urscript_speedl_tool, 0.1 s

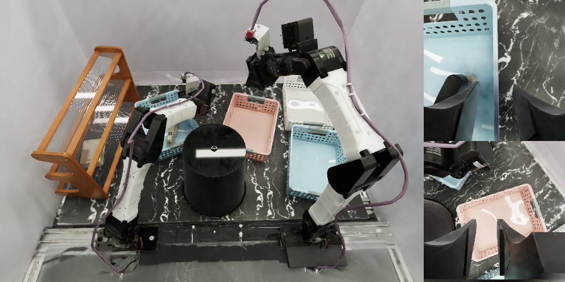R 116 499 577, -63 55 55, 59 -12 80, 27. L -110 778 723, -41 51 75, 90 11 41, 40. Camera 864, -1 82 57, 100 1 0

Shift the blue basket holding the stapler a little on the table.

speedl(in_tool([0.000, 0.000, 0.000, 0.00, 0.00, 0.00]), a=5) # right
rq_move(181) # right
speedl(in_tool([0.000, 0.001, -0.005, 0.00, 0.01, -0.03]), a=5) # left
rq_move(157) # left
